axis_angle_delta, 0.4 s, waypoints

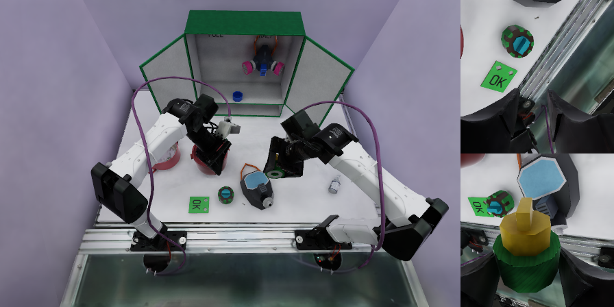R 188 -109 207, 24 33 -91, -13 -92 -37, 62. L 200 84 207, -18 -49 -85, -67 -57 47, 34. Camera -107 37 850, 49 0 -87, -1 -100 0

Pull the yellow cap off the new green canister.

right position: 1.9 1.8 2.1; rotation: -0.26 -0.78 0.57 35.3; gripper: 2.1
left position: 0.1 1.7 10.3; rotation: -0.68 0.38 0.63 33.2; gripper: 3.6
